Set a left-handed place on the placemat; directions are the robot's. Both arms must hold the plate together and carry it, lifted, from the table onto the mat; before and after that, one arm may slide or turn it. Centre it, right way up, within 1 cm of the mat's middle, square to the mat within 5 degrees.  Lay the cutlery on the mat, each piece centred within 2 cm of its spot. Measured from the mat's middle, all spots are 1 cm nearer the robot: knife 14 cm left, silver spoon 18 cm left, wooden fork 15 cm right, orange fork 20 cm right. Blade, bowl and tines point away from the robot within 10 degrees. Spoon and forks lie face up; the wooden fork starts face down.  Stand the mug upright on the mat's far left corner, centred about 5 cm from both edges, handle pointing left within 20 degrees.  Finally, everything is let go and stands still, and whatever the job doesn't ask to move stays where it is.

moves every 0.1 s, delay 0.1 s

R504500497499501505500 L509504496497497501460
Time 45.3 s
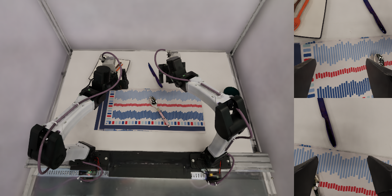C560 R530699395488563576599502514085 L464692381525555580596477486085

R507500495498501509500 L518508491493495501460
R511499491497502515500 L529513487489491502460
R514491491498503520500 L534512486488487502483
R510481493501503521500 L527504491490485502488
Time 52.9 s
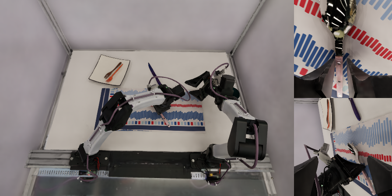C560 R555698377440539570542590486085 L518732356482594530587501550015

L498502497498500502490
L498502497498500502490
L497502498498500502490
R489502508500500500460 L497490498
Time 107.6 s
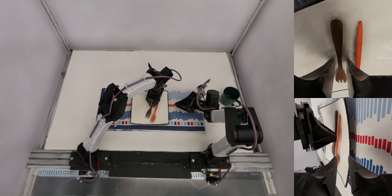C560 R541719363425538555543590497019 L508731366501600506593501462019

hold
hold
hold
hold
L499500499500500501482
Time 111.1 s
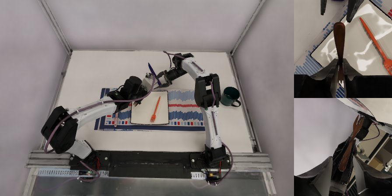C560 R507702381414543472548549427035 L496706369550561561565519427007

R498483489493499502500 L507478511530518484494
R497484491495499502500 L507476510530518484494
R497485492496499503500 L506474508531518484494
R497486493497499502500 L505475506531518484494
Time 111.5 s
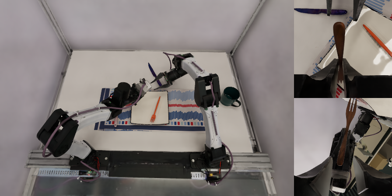C560 R507701379414541470548545425035 L494706372564543564557528423007

R497488494498499502500 L504477504531519484494
R498491496 L506483502525516487494
R500494498 L507488499520513490494
R501496500 L508489496516510492494
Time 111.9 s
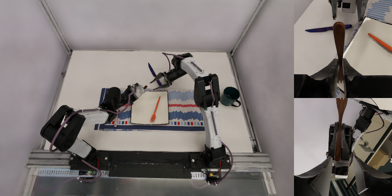C560 R506699377414539468548544424035 L493705375575523562551538423007

R501497501 L506491496514508493494
R501497501 L502497496510506495494
R501498501 L500498496507504497494
R501498501 L500497495506503498494
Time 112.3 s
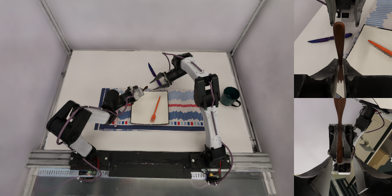C560 R506698377414538467548543424035 L495704375580513559549543424007

R501498501 L500497495505502498494
R501498501 L499500495503502499494
L499502495502502499494
L499503494
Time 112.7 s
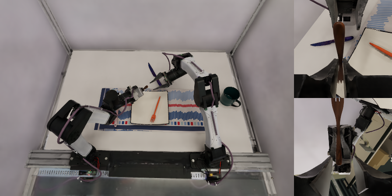C560 R506698377414538467548543424035 L495702375581510558548545425007

L499503495
L499502498
hold
hold
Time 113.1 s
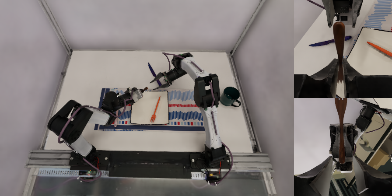C560 R506698377414538468548544424035 L495703374582509557547545424007

hold
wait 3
R493499496499500499500
R487497492
R488497492
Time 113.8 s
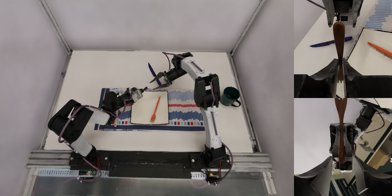C560 R506697377413538468548545424035 L495703374582509557548545425007

R485499488498499498500
R484503489496499498500
R485507489495500498500
R488509491495500498500
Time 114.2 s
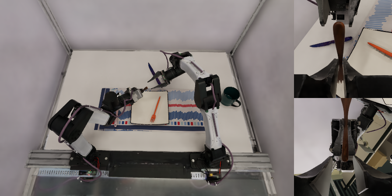C560 R502693375414539468548546426035 L495703374582509557548545425007

R490508491495500498500
R490506493497500498500
R490506492496500498500
R489506490496500498500
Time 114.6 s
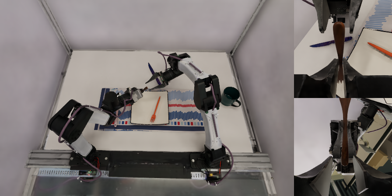C560 R500693373414539468548545425035 L495703374582509557548545425007

R490507491496500498500
R492508493497500498500
R495508496497501498500
R497509497497501498500
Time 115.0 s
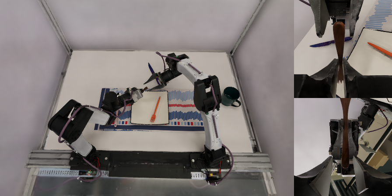C560 R498693372414539468549545425035 L495703374582509557548545425007

R497510496496500498500
R497509496497500498500
R497509496497500499500
R498508496
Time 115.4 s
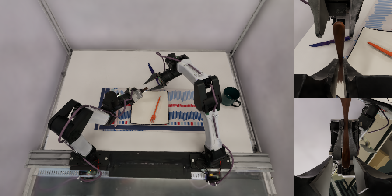C560 R498693372414539468548544424035 L495703374582509557547545424007

R499504498
hold
hold
hold
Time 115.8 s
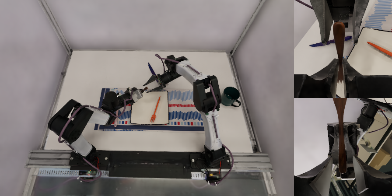C560 R497695371414539467549542423035 L495703374582509557547545424007

hold
R500499500500500500464
R500499500500500500464
R500499500500500500477
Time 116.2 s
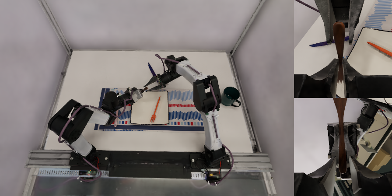C560 R497695371414539467549542423017 L495703374582509557547545424007

R501499500500500500489
R501499500500500500489
R500499500500500500489
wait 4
L500499500500500500518
L500499500500500500518
L500500500500500500516
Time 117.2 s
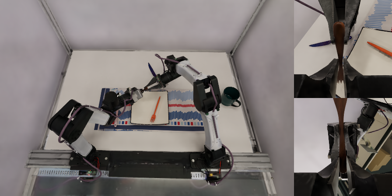C560 R497695371414539467549542423012 L495703374582509557547545424015

hold
hold
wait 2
R510497508 L490498492
R520494515 L479496484
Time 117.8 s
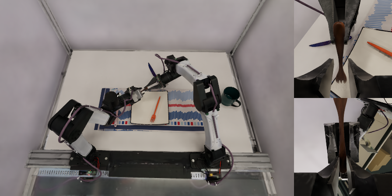C560 R497695371414539467549542423012 L495704374582509557547545424024

R522483512503499498490 L466493479498497500540
R521482506502499494490 L462488477497496500540
R517489497499498491490 L466490480495496500535
R517500489503497486490 L465498483488492501508
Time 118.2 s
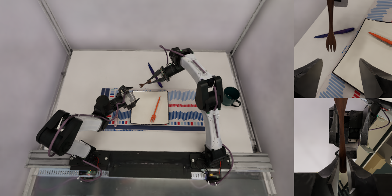C560 R502684375413540471548550428012 L484700368579509561551545427064

R518508485508496482490 L462508486481488502505
R516514488507496484490 L472514489482491502500
R519511486511496483490 L468517490479488503500
R521512485514495482490 L464522491475486503500
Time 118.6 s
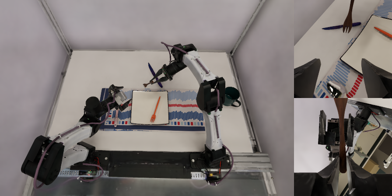C560 R505682372419552472555550433012 L474696364574512567558540429070

R524515483517495479490 L455519490473482503500
R526514483519494478490 L451507491475480502500
R519515489514495483490 L467504494481486502500
R518517490515495482490 L467507492480486502500
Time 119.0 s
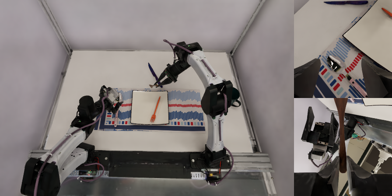C560 R511681367429567479564551443012 L461698362562527574568528433070

R519521491515495481490 L465509490478485502500
R522523489518495478490 L456505490477482502500
R524517490521494478490 L452497490478480501500
R525515491523494477490 L453498488478481501500
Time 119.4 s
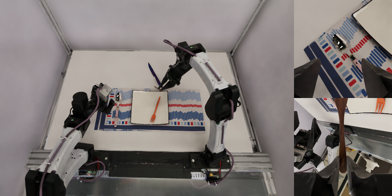C560 R516682362440579486574548452012 L449700360549543576578518440070

R525515494524494477490 L454502485476481501500
R526518495523494476490 L455503483476482501500
R526519497523495476490 L455502483476482501500
R527518499523495476490 L454503483476483502500
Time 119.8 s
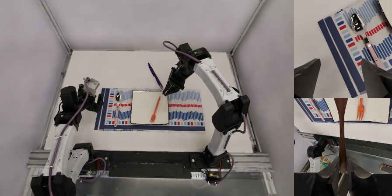C560 R522681356455589501584543467012 L434698357532557575590508456070

R527517500524495476490 L455502483477484502500
R527515501524495476490 L455500484478484503500
R527515502524496476490 L456498483479484503500
R527515504525496476490 L462497485482487503500
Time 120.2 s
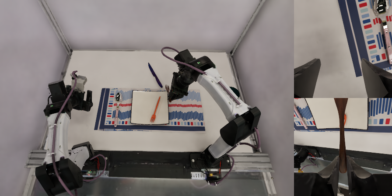C560 R528682350470594517593533481012 L419700354518574565597499474070

R527515505525497476490 L467497486484489503500
R527524506525497476490 L480498489489494502500
R527532507526497476490 L490497493493498502500
R523543511523499478490 L497496496497500502500
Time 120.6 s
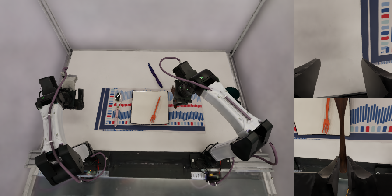C560 R534686344484592535598519493012 L410700350510583555599497487070

R518547516520500482490 L498495499
R512547521518501486490 L498494501
R508535522515502489490 L498493501
R504534522513502492490 L499494502
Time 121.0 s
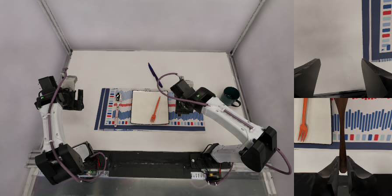C560 R540700341496589546600505499012 L409700349509584554599498487070

R502535522512502494490 L500497501
R503544519511502494490 L500500500
R503534516509501494490
R501530517509501496490
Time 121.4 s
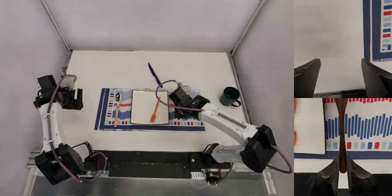C560 R541711342499587550600502499012 L409699349508584554599499487070

R500527518508502496490
R502529516507502495490
R503529514505502494490
R503527513505502495490
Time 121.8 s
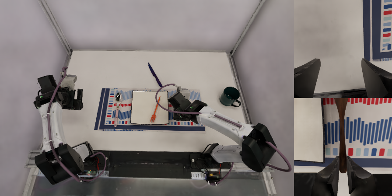C560 R540717343497585553600503500012 L409699349508584553599499487070

R504526512505502495490
R505521511504502494490
R505519510504502494490
R505518510504502494490
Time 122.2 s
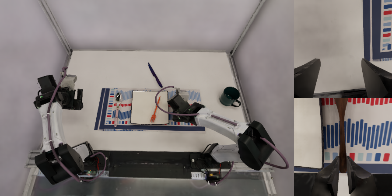C560 R539722344497584554600504500012 L409699349508584553599499487070

R507520509503502494490
R508521508503502493490
R507522508503502493490
R508520507503502493490
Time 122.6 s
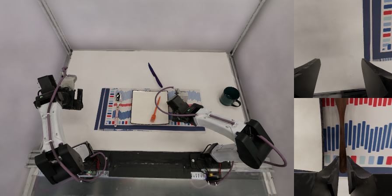C560 R539724345496584554600505500012 L409699349508584553599499487070

R508516507503502493490
R508513507503502493490
R508511507503502493490
R508512507503502493490
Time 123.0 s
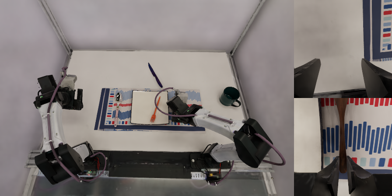C560 R539726345496584554600505500012 L409699349508584553599499487070

R508512506503502493490
R508511505502502494490
R507506504502501495490
R504500504502501498490
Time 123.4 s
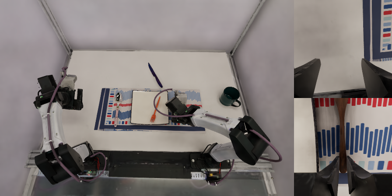C560 R540729345501584555600500499012 L409699349508584553599499487070

R502499503
hold
hold
hold
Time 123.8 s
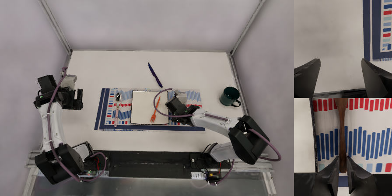C560 R541728347502582557600499498012 L409699349508584553599499487070

hold
R501503499
R500506499
R500506499
R499506500
R499503501500500501515
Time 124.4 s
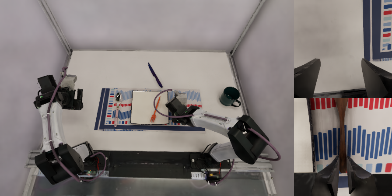C560 R541730346503583556600498498012 L409699349508584553599499487070

R498502501500500501515
R499501501500500501514
hold
hold
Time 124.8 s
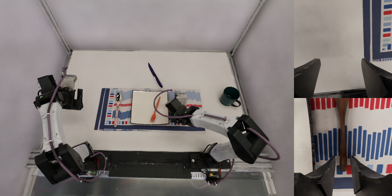C560 R541730346502582557600499498026 L409699349508584553599499487070

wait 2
R499488499
R499476499
R499460498
R498445500
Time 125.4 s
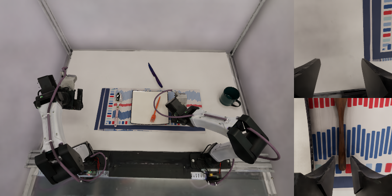C560 R542729346503583556600497498026 L409699349508584553599499487070

R493439512501498501500
R493442521499496500500
R491462529496493498508
R490481534494491497508
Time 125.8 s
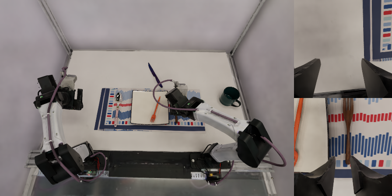C560 R538712352500580560600501499027 L409699349508584553599499487070

R487495533493489497505
R488498522494490499500
R484492526496490501500
R481488532498490503500
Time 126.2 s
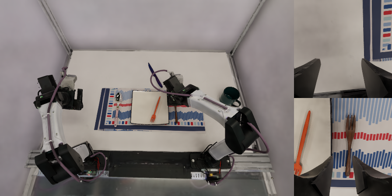C560 R536712362501584555600496505033 L409699349508584553599499487070

R478487542498489503500
R482491532498491503500
R482492531498491503500
R481490532498490503500
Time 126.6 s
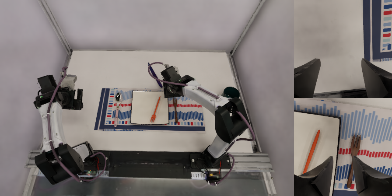C560 R532712373497585553599496512033 L409699349508584554599499487070

R478487541499489503500
R483490531499491503500
R485492528497491502500
R484492528496490502500
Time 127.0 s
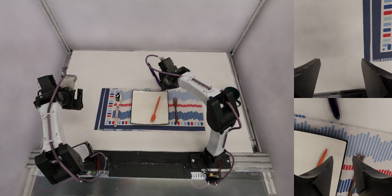C560 R527711385493585552598496519033 L409699349508584554599499487070

R479489539497490502500
R485492529497492502500
R486495525496491502500
R486494525495490501500
